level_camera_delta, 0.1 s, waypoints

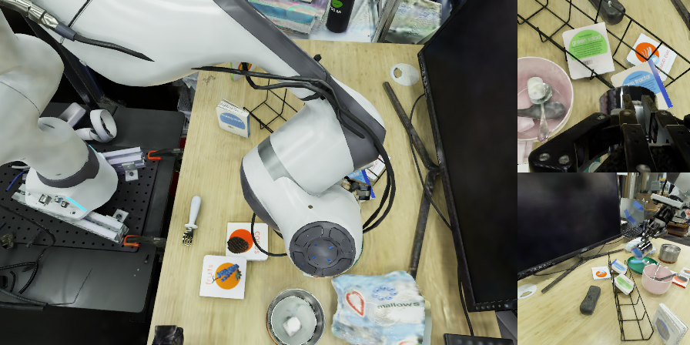R 155 604 295, 25 74 62, 97 -18 -18, 14. Camera 797, 0 89 46, 100 0 0

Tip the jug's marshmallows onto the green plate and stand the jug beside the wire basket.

R442483547486456474486
